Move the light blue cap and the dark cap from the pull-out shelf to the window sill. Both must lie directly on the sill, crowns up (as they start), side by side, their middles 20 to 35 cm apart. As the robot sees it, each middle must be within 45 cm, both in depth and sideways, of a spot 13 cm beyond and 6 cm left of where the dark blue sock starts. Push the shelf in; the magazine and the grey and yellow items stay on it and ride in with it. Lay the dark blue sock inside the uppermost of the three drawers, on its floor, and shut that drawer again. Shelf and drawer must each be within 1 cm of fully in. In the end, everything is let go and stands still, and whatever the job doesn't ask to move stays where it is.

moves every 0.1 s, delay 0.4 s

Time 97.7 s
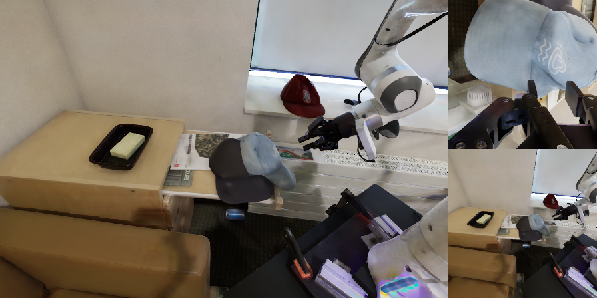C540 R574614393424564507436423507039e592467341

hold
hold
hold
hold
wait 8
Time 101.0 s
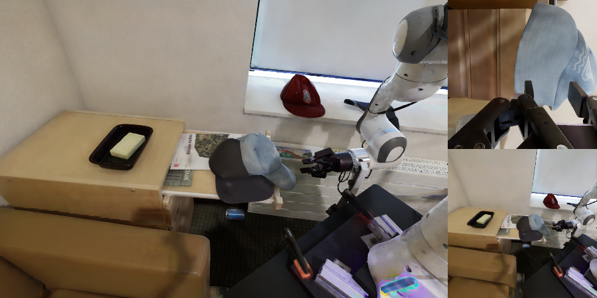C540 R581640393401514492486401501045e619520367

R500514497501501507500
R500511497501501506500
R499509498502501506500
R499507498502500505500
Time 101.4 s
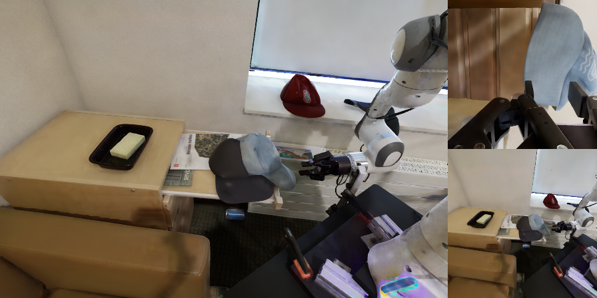C540 R581643392401511493489401501045e620524367

R499505498502500505500
R499505498502500504500
R499505497501500504500
R500505497501500503500
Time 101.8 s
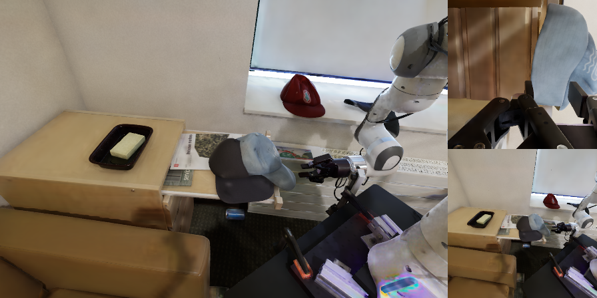C540 R581645392401509494491400501045e621527366

R501505497
R502503498
R502501499
R502499500
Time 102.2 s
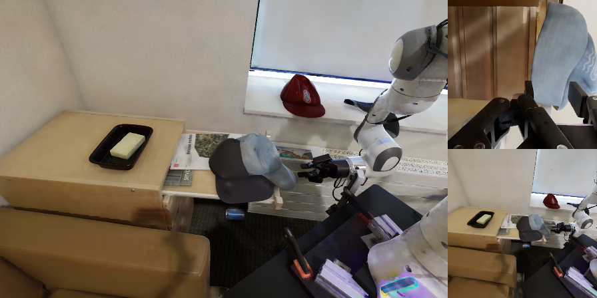C540 R580645392400507494493400500045e622529366

R501498501
hold
R499499499
R498499499
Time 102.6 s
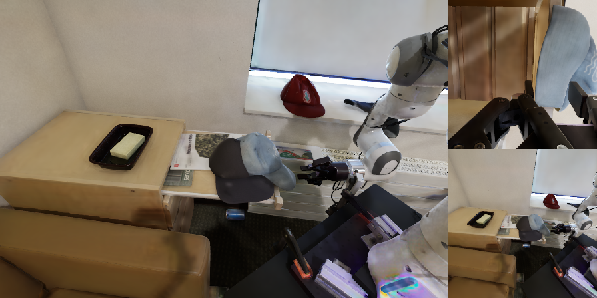C540 R581647392400505494495400500045e622532366

R498499499
R498499499
R498499499
R499499499
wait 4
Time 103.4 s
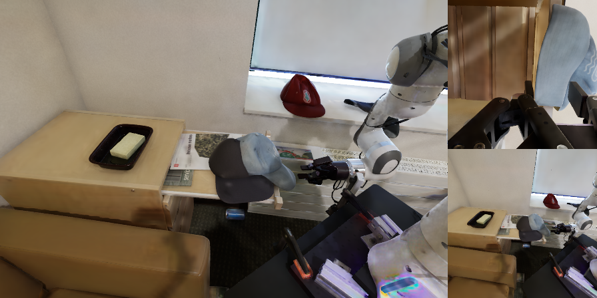C540 R581647392400505494495400499045e622532366

hold
hold
hold
hold
hold
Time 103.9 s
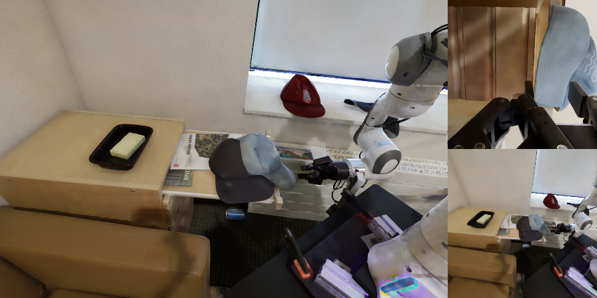C540 R581646392400505493495400499045e621532366

hold
R493502500
R486504499
R477504499
R471504499
R471501500
R474499500
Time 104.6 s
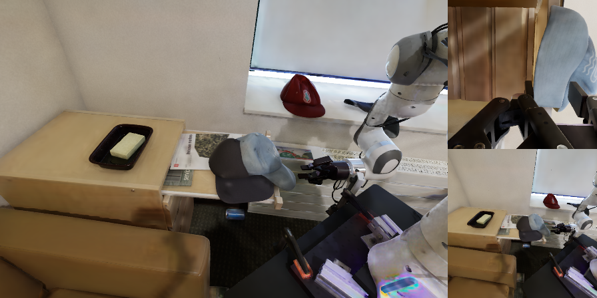C540 R580646391400505494495400500045e621531367

R485494501501501500492
R494490502502501500492
R502486503502502501475
R506484503502502502482
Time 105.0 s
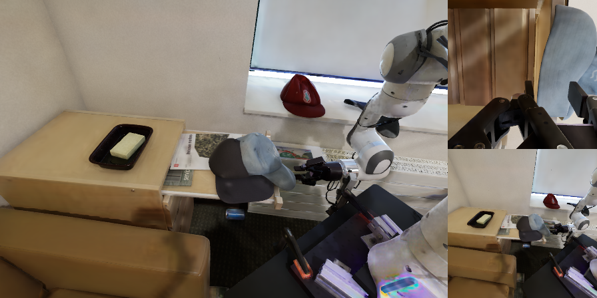C540 R573647391400505493495400501045e618531368

R509483502502502503467
R511481501501502504476
R510473500501501505483
R509466498501500505485
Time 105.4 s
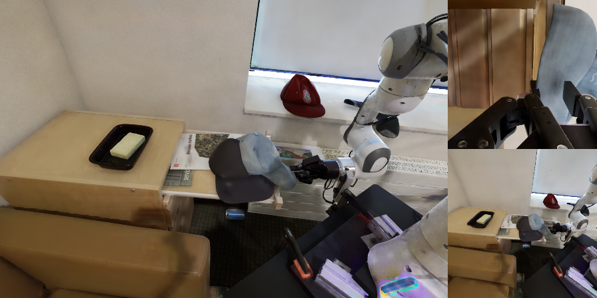C540 R571645391400505492495400501029e616528368

R508453497501500505486
R507442497500499505487
R506431496500499505488
R506423496500499505489
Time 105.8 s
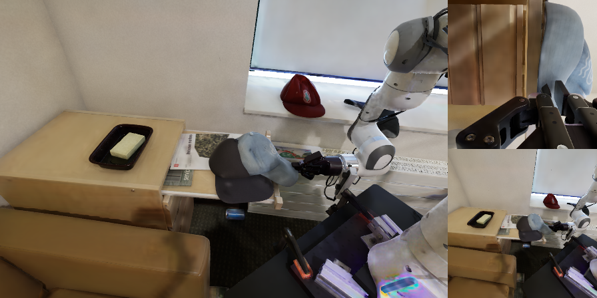C540 R572638392400501494499400501014e617524368

R505419495500499505490
R505417494500499506490
R504417493499499506490
R504418493499499506490
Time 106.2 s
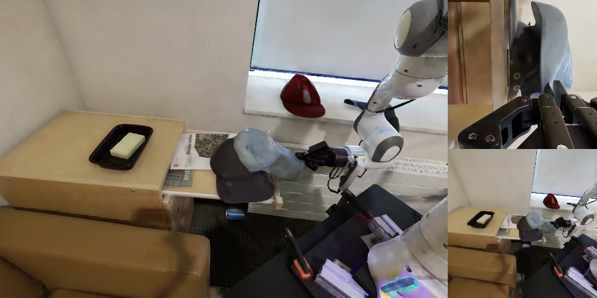C540 R572624393400497495503400500010e617514366

R504419493499499505490
R504420493500499505490
R504441493500499504490
R504462492
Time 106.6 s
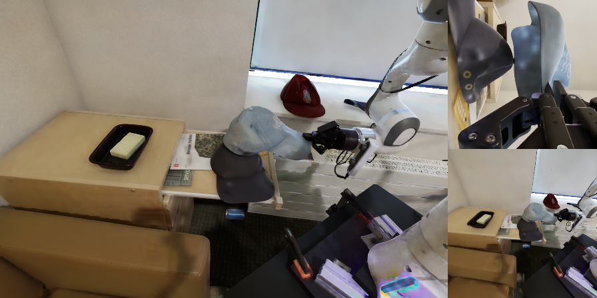C540 R573603393400493495507400500010e617498361

R505481492
R505492493
R506496494
R506497496
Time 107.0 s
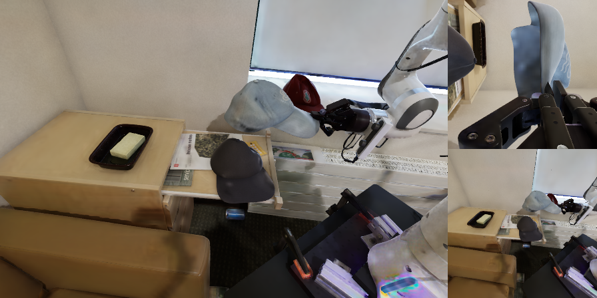C540 R572583393401490495511401500010e615485355

R506496498
R505497500
R503498501
R501499502
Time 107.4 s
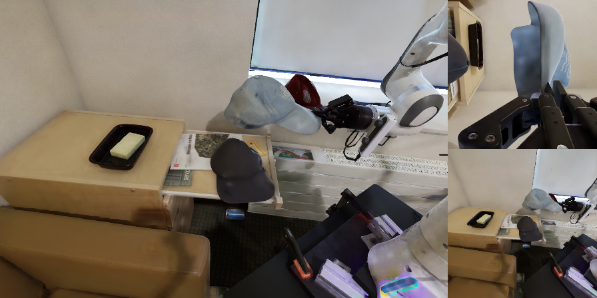C540 R572581392401489495511401501010e615482353

R499500503
R498501502
R499501501
R500502501
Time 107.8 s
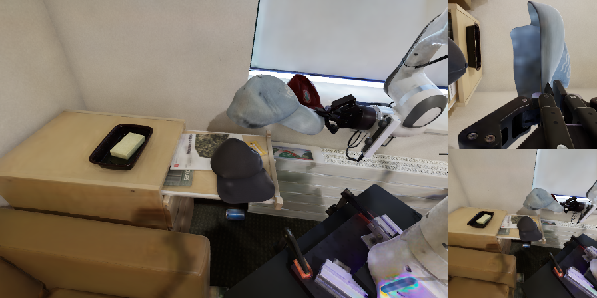C540 R574580391401488495512401501010e616482353

R501502500
R501502500
R501502500
hold
